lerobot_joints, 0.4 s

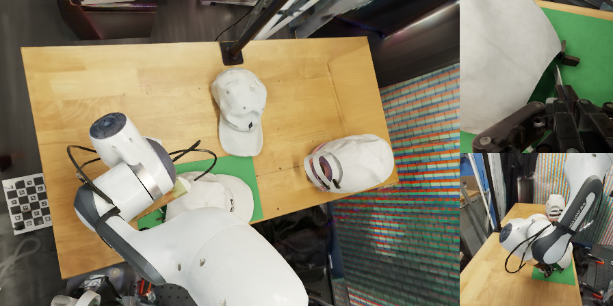R joints 10 27 20 -123 -22 113 9, 377 158 28, -37 -45 -82, -62 77 -15, 3. Camera 383 292 886, 19 -35 -92, 15 -91 38
{"j1.pos": 9.9, "j2.pos": 26.6, "j3.pos": 19.7, "j4.pos": -123.1, "j5.pos": -22.1, "j6.pos": 112.8, "j7.pos": 9.2, "grip.pos": 4}

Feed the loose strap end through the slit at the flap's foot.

{"j1.pos": 9.7, "j2.pos": 25.8, "j3.pos": 19.8, "j4.pos": -123.9, "j5.pos": -19.9, "j6.pos": 113.2, "j7.pos": 11.2, "grip.pos": 0}
